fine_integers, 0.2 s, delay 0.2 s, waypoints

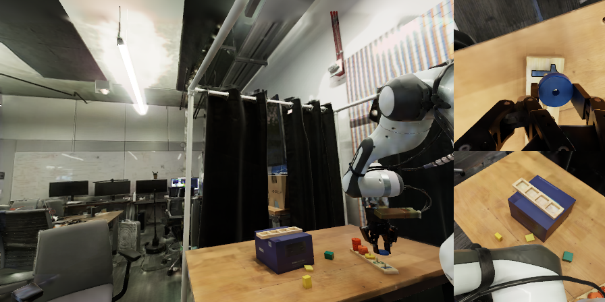R 395 -344 74, 0 0 -100, 44 90 0, 37. Camera -67 520 395, 90 -41 14, -41 -91 -4
39500,-34430,7435,-7094,-30564,-20,3659

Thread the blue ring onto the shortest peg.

39446,-34521,7066,-7064,-30609,-23,0
